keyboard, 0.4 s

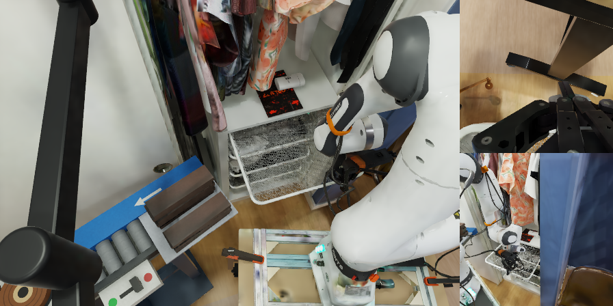R 384 979 369, 13 87 -47, -95 -2 -31, 0. Camera 968, 0 89 45, 100 0 0

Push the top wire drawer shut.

-
